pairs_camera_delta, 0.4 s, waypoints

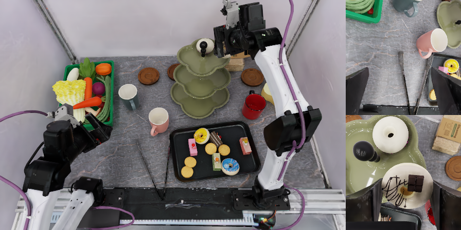R 188 -244 853, -27 -32 91, 93 -33 16, 65. L -255 62 799, 11 -44 89, 85 -42 -32, 92. Camera 940, -5 -50 -86

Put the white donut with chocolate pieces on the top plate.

R: position x=-15 y=+6 z=+20 rotation rx=+1.8 ry=-0.6 rz=+0.0 grip=-14 | L: position x=+0 y=+0 z=+0 rotation rx=+0.1 ry=+0.0 rz=+0.0
